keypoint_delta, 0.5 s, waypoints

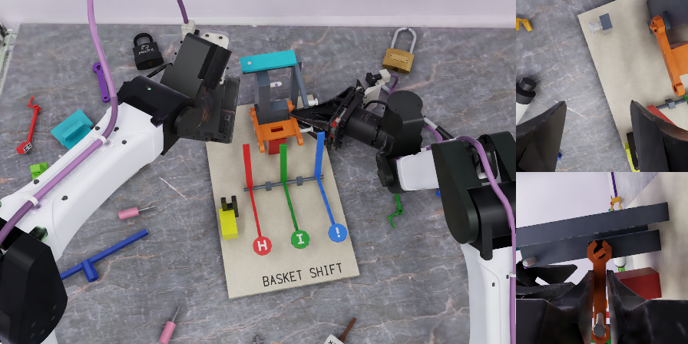R 68 794 486, -84 11 53, 3 99 -16, 12. L -97 721 424, 6 81 59, 99 4 -15, 61. Camera 868, -1 91 42, 100 1 0

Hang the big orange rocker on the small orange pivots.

R499517495505485503503463513 L500499500496500502505501500
